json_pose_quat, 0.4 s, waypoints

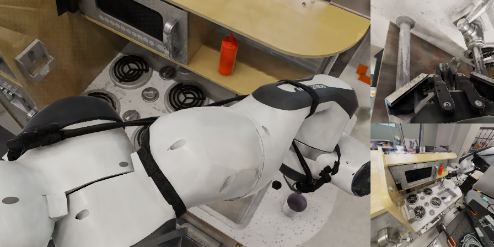R 745 -248 135, 50 57 -66, -75 66 1, 21. Camera 232 -315 913, 40 28 -87, 57 -82 0
{"arm": {"position": [0.745, -0.248, 0.135], "rotation": [0.377, -0.372, 0.831, 0.172], "gripper": 0.021}}

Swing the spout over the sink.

{"arm": {"position": [0.733, -0.254, 0.135], "rotation": [0.382, -0.341, 0.844, 0.158], "gripper": 0.000}}
